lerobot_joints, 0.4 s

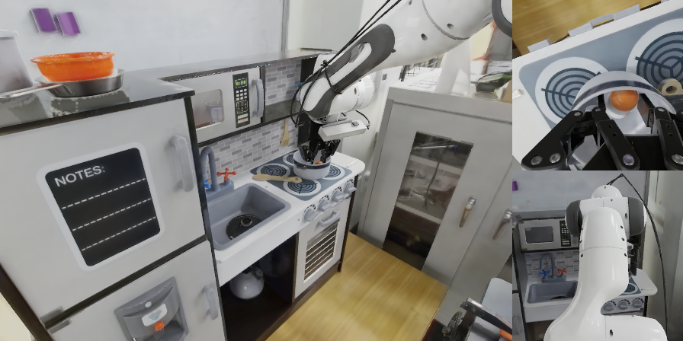R joints -10 38 -7 -93 6 135 -1, 684 -204 39, 9 -3 -100, 35 94 1, 44. Camera 238 455 458, 65 -58 -49, -68 -74 -3
{"j1.pos": -10.3, "j2.pos": 38.0, "j3.pos": -7.3, "j4.pos": -93.3, "j5.pos": 5.8, "j6.pos": 135.2, "j7.pos": -0.8, "grip.pos": 48}

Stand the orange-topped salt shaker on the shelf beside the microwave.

{"j1.pos": -10.3, "j2.pos": 37.7, "j3.pos": -7.3, "j4.pos": -93.5, "j5.pos": 5.8, "j6.pos": 135.0, "j7.pos": -1.2, "grip.pos": 48}
